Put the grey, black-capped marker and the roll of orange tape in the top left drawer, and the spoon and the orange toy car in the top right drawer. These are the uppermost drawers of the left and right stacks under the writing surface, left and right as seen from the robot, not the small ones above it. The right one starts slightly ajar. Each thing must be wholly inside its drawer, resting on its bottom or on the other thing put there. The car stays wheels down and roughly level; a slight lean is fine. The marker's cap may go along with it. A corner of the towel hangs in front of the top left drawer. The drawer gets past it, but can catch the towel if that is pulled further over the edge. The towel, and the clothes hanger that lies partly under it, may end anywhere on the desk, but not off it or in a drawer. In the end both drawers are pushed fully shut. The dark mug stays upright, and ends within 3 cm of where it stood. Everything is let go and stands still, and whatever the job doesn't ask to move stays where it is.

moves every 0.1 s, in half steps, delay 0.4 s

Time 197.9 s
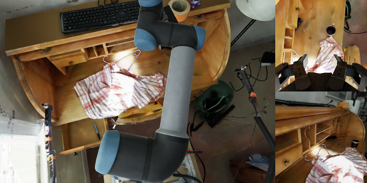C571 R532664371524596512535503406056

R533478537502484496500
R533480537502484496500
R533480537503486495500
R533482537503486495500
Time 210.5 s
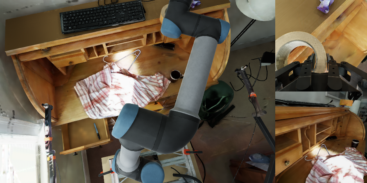C571 R558658401522589539586501448024

R469500456503494500490
R474498464
R474500464
R474500464501496501490
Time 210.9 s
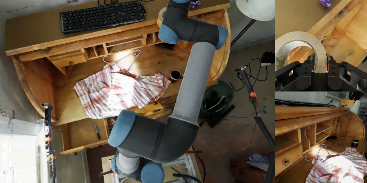C571 R555658397521589541587502450024

R471502462
R470502460503494500490
R468502459503494500490
R467504457503494500490
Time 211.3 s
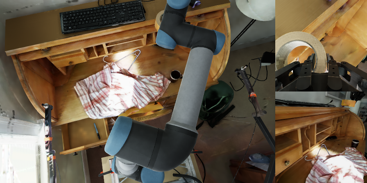C571 R552659393520589541588503452024

R467504457503494500490
R467504457503494500490
R475502466
R474502467
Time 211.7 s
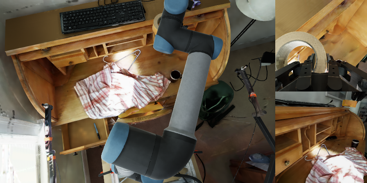C571 R548660388519589542588503453024

R472504466501496501490
R471506464
R468508461501494501490
R467508460
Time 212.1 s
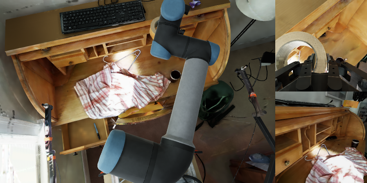C571 R545661384518588543589504455024

R467508460503494500490
R467508460503494500490
R468508459
R467510460
